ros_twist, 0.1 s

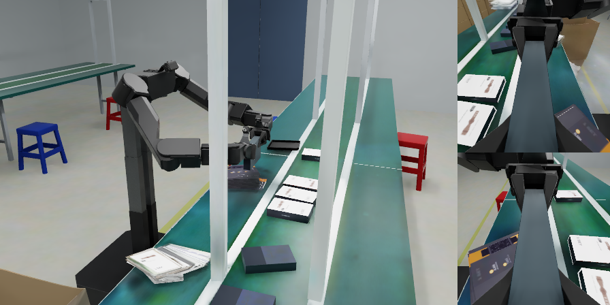R 494 -31 215, 0 94 -34, 100 1 1, 30. L 494 57 219, 1 -94 -34, -100 -1 0, 30. Camera 993 -1665 832, -32 88 -34, 94 34 0

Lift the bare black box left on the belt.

right_twist: {linear: {x: -0.003, y: -0.002, z: -0.015}, angular: {x: 0.00, y: 0.00, z: 0.00}}
right_gripper: {position: 0.000}
left_twist: {linear: {x: -0.009, y: -0.008, z: 0.007}, angular: {x: -0.04, y: 0.01, z: -0.01}}
left_gripper: {position: 0.060}
